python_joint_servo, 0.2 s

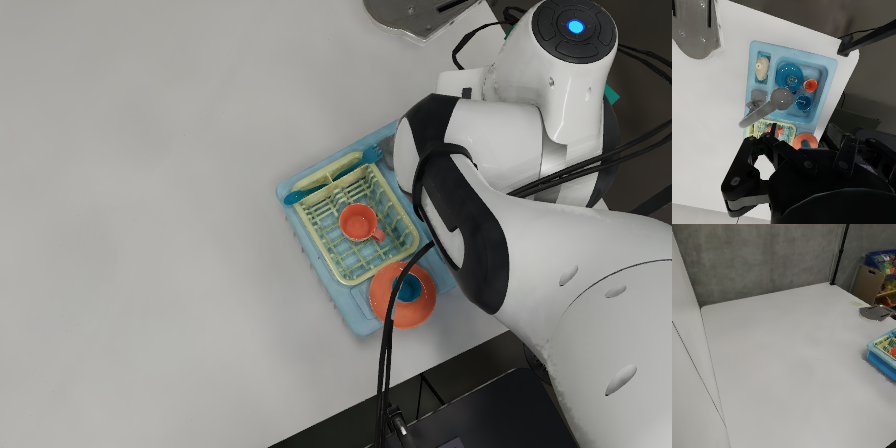R joints -57 17 20 -123 -8 138 -134, 452 -339 270, 0 1 -100, -97 -25 0, 88. Camera 284 -49 1097, 22 -11 -97, -45 -89 0
arm.servo_j([-0.997, 0.290, 0.355, -2.150, -0.145, 2.415, -2.341])
arm.gripper.move(0.088)

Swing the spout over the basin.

arm.servo_j([-1.009, 0.115, 0.372, -2.222, -0.065, 2.330, -2.397])
